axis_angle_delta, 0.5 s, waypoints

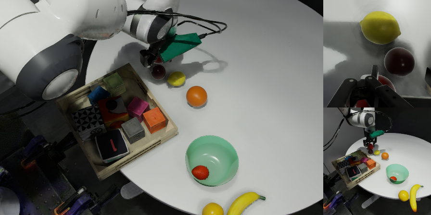R 658 81 68, -5 1 -100, -99 13 5, 73. Camera 219 -434 986, 32 37 -87, 75 -66 0

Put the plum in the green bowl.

position: -0.6 0.0 -4.7; rotation: -0.04 -0.74 -0.67 0.4
